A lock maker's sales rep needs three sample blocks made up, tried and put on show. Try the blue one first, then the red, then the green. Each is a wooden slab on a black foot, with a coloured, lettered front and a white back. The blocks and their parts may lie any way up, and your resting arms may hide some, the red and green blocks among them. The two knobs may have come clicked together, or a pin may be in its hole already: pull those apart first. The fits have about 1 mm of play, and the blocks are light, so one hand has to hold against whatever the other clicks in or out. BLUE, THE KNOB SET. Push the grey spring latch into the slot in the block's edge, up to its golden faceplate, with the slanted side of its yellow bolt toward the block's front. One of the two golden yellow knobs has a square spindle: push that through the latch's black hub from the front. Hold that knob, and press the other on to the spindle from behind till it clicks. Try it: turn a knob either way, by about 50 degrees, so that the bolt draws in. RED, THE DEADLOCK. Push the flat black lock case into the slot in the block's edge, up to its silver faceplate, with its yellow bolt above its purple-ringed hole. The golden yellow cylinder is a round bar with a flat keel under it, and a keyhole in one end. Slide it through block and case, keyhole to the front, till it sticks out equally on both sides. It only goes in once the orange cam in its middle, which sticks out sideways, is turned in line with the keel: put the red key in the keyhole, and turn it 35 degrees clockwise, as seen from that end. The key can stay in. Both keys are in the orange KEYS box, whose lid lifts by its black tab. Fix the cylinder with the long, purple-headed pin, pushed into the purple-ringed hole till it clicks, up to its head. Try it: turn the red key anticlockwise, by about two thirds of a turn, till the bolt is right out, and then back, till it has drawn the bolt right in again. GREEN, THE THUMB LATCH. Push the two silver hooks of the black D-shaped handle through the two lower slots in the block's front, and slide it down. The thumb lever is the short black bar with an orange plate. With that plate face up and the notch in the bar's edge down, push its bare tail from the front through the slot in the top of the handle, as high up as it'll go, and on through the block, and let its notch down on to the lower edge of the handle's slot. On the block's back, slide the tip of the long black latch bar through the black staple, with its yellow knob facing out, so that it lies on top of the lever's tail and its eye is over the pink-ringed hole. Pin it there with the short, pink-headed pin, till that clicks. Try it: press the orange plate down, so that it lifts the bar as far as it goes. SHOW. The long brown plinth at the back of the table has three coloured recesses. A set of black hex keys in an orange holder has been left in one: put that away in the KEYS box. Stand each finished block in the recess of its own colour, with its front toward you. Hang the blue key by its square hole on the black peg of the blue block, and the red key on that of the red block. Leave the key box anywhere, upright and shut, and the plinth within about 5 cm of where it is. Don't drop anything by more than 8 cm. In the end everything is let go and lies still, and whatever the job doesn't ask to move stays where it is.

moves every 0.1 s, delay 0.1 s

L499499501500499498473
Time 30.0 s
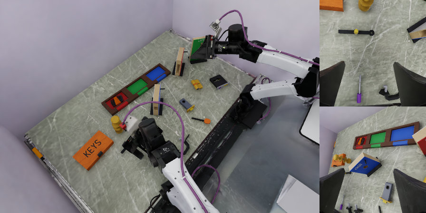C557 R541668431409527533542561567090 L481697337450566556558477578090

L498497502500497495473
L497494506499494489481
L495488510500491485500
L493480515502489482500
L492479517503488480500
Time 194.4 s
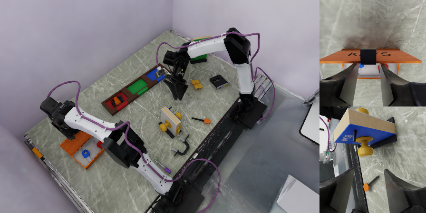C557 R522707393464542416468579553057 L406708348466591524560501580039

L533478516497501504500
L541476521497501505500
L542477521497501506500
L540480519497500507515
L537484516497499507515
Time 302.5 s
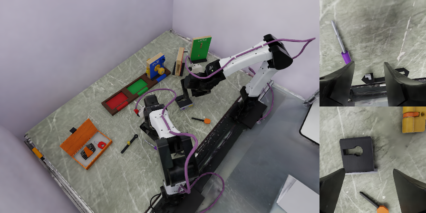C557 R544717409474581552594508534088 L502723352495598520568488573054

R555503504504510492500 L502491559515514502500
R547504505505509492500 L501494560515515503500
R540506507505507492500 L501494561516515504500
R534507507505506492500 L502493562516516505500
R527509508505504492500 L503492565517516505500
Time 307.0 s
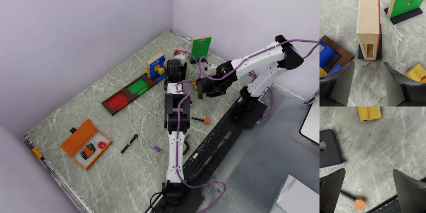C557 R563717409486581558597500523088 L527715452519535592598499480054

hold
L498502499
L499503499
L499503499
L499503499
L499503499
L499502499
L498502499
L499502499
L499504502499500500492
L500506505499500500492
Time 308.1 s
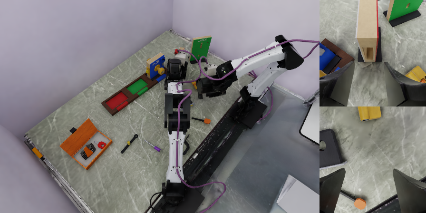C557 R563717409486581557597500523088 L528714453520533592598500479053

L502511512500500500494
L503515518
L505517520
L506516519
L506513514
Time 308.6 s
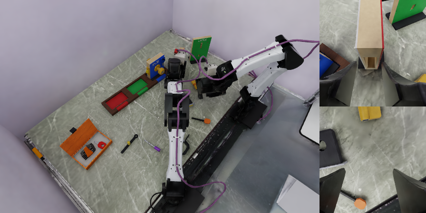C557 R563716409486581557597501523088 L528718459520533593598500479046

L505507509
L504505507
L503504507
L503504508500498500500
L504506507
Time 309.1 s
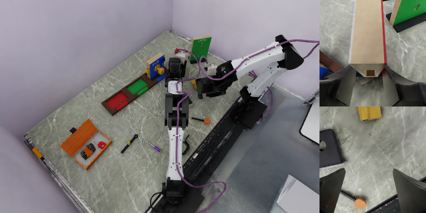C557 R563716409486581557597501523088 L529721464520532592598500479046

L504507505
L503506505
L502504504
L500503504
L500502502
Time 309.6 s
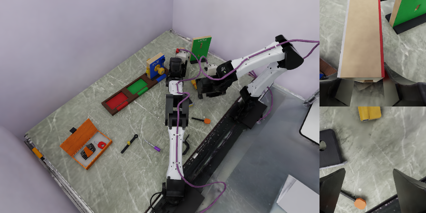C557 R563716409486581557597501523088 L531723466520532592598500478046

hold
hold
hold
hold
L500500500499499500460
L501499500499499500460
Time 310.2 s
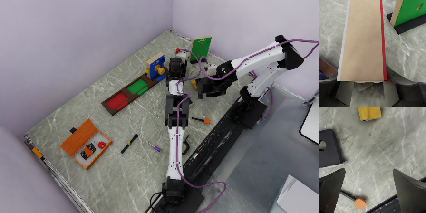C557 R563716409486581557597501523088 L530724466519533592598500479040

L501499500500500500467
L500500500500500500471
L500499500500500500471
L500500500500500500471
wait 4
R499500499499499501466
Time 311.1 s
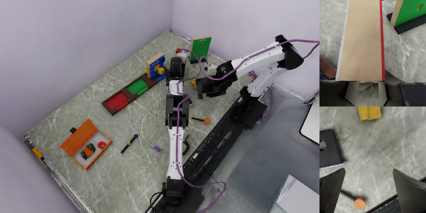C557 R563716409486581557597501523088 L530724466519534592598500480030

R498500498497497501466
R495499494493491502476
R492499491490486503500
R489498489488482505500
R488500487488478506500
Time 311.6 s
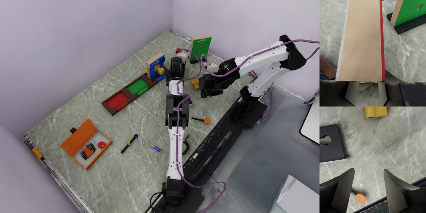C557 R561714408479583551595505530055 L530724466519534592598500480030

R488501487490475506500
R487500486492473507500
R484497487494473508500
R483494487495472510500
R482492489498473512500
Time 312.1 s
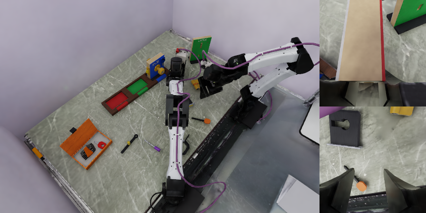C557 R558711404460585534583518553055 L530724466519534592598500480030

R482491490499472513500
R482489490502473514500
R481487492503473515500
R481485492505474516500
R481484493506475517500
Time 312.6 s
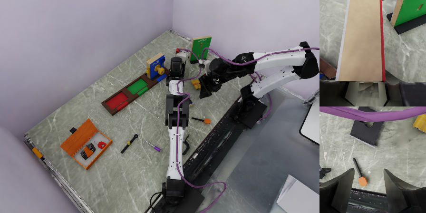C557 R554705402441578519561528574055 L530724466519534592598500480030

R481482494508475517500
R481481494509476518500
R482479496511477518500
R483479496512477519500
R484477496514478519500
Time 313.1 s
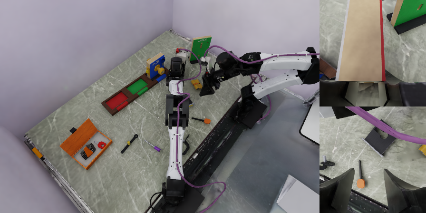C557 R551698401424565509535528590055 L530724466519534592598500480030

R484477496514478520500
R484482495514478518500
R483488495513477516500
R483500493512475512500
R482508491510472509500
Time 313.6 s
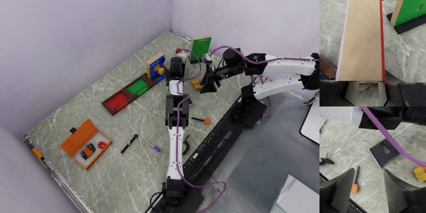C557 R548692401414551499509517598055 L530724466519534592598500480030

R483514489509470508500
R484516488507468508500
R486516487506467510500
R489514487506467513500
R491508487505468516500
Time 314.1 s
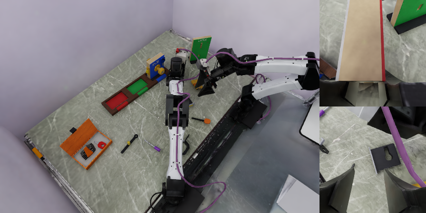C557 R545699400416550478480510598055 L530724466519534592598500480030

R493507487504469517500
R494503488503474516500
R496502489502478514500
R497499489501484512500 L500497500
R498499491500489509500 L500494500
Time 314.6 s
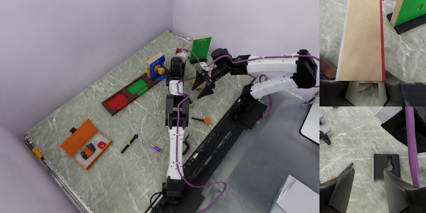C557 R544702399419542459455502589055 L530724466519534592598500480030

R498500492499492506500 L499482499
R499501493499494504500 L498469499
R499502494498495503500 L497456495500502500490
R499502495498496503500 L495442491501503501490
R499503496498497502500 L494435489503504501490
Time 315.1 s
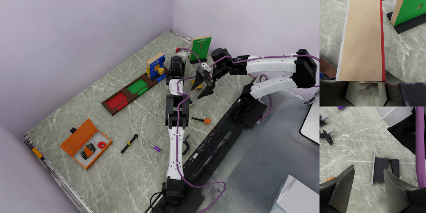C557 R544701397420538454450499586055 L530723466519537591598500480030

R500502498 L494424485505507501490
R499500499 L495427490509507501490
L493421488512508502490
L493429493513506502490
L494430490512508502490
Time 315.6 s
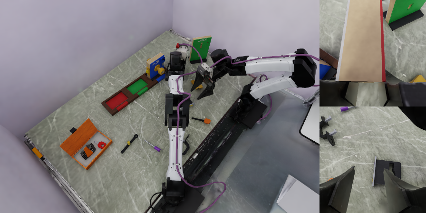C557 R544701396420536452448498585055 L530715460523541588597499476030

L494423488514510503490
L492417482516512504490
L492422485516510503490
L494429492516508502490
L496433495516507502490
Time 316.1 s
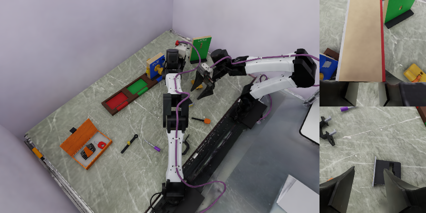C557 R544701396420536452448498585055 L528705455528540587595502468030

L493445483514511504490
L487449471513515506490
L482453462512518507490
L479453462513518507490
L482459464513518506490
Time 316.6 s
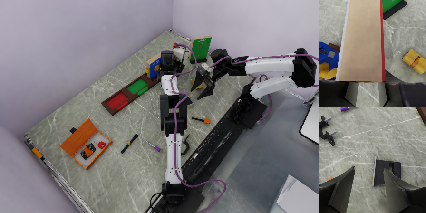C557 R544702396420536452448498585055 L524704447536542583591505458030

L489469461511519505490
L495477459510520504490
L497481458509520504490
L497480457510519502490
L497479457510518501490
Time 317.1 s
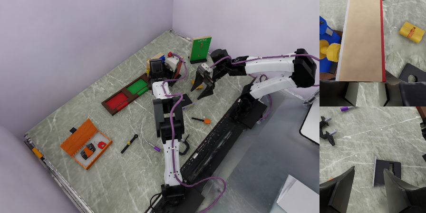C557 R544702396420536452448499585055 L517707432547545576583507445030

L498479456510518500490
L501479456511518499490
L503481454511518498490
L505482457510517498490
L507482456511517497490
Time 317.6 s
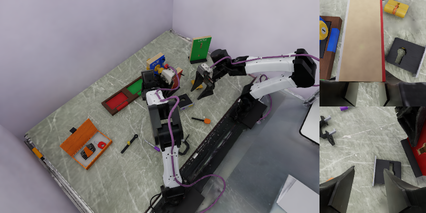C557 R544702396420536452448499585055 L514711416557545569575506434030

L507483455511517496490
L508481464510514495490
L509481464510514494490
L511481462511514494490
L517486456509515492490
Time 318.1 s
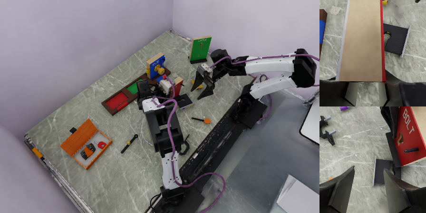C557 R544702396420536452448499585055 L514714404564542564568506427030

L520487457509515492490
L519484470508513492490
L524485477507512493490
L525485483505511493490
L527486484504511493490
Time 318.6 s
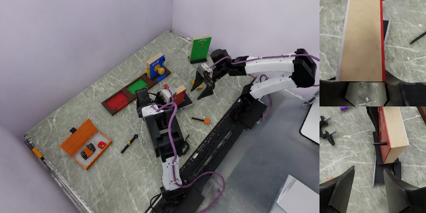C557 R544702396420536452448499585055 L517716394571539559562504422030

L527486485504511493490
L527488485503511493490
L523488485503510493490
L521489485502509493490
L520490485502508493490
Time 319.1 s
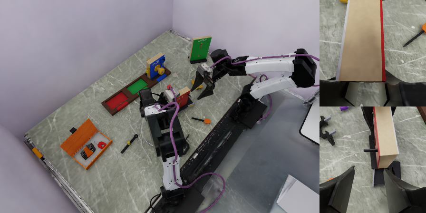C557 R544702396420536452448499585055 L522717393574538555559504419030

L521492485501509493490
L522493485501509493490
L519492486501508493490
L516492486501507493490
L513492487501506493490
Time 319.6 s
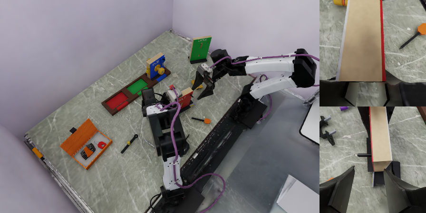C557 R544702396420536452448499585055 L525717392576538553556503417030

L512492487501506493490
L512492487501506493490
L512492487501506493490
L511492488501506494490
L509491491502505495490
L506490495502503496490
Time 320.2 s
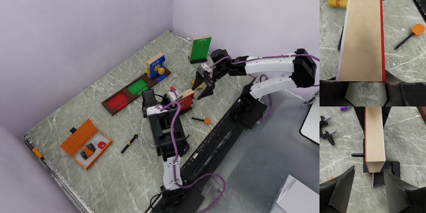C557 R544702396420536452448499585055 L527717390579536550554500416030

L504491497502502498490
L502491500
L500494501
L500498502
L499501502
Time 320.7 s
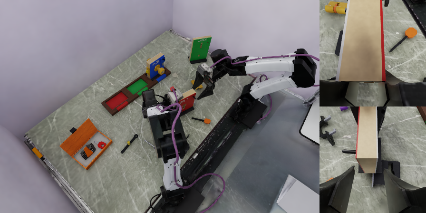C557 R544702396420537452448499585055 L528715388581533549552500414030

L499501502
L499501502
L499501502
L499501502
L499501502
L499501502
L499501502
L499501502
R498501498500499501492 L499501502
R495503495500499501492 L499501502
R491506493500499501494 L499501502
R487506492 L498501502
R486504494500501503500 L498501502
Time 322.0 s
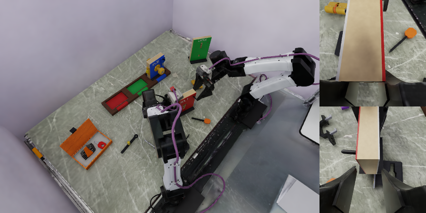C557 R543704395421537451447501585047 L529714388581533549551500414030

R486502497501502504500 L499501501
R487500499501502504500 L499502500
R486498499501502504500 L499503500
R488497500501501504500 L499503500
R489498499501501504500 L499503500
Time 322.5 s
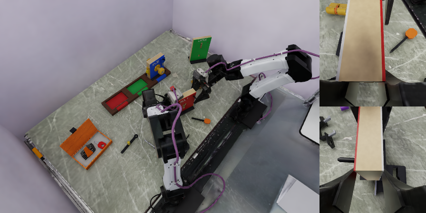C557 R540707393421537450447502585047 L528714389581533549551501414030

R491498499501501504500 L499502500
R492499498501501503500 L499502500
R493498499502501503500 L500502499
R494497500502501503500
R495496501502501503500
